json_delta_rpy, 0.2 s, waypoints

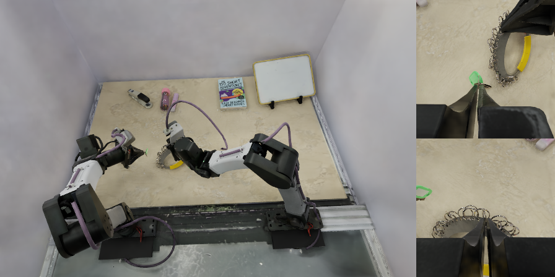R 303 149 89, 74 57 -34, 61 -79 0, 2. L 267 268 106, 57 -72 -39, -78 -62 1, 2. Camera -149 13 879, 52 -2 -86, -4 -100 -1

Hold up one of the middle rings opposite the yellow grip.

{"right": {"position": {"x": -1.9, "y": -2.0, "z": -5.0}, "rotation": {"roll": -0.9, "pitch": 0.6, "yaw": 0.3}, "grip": 0.00}, "left": {"position": {"x": 0.9, "y": -0.1, "z": 0.1}, "rotation": {"roll": 0.1, "pitch": -0.1, "yaw": 0.1}, "grip": 0.00}}
